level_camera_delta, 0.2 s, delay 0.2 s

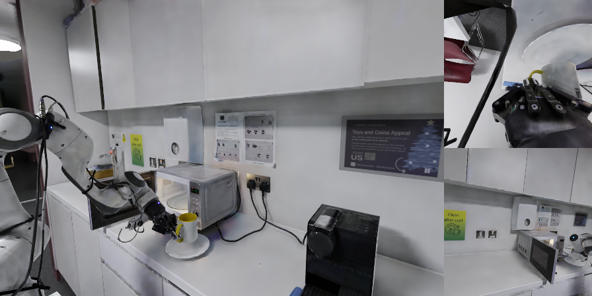R -192 464 816, 68 64 -35, 42 5 91, 10. Camera 560, 0 14 99, 100 2 0

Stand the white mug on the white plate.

R499536500495495496490
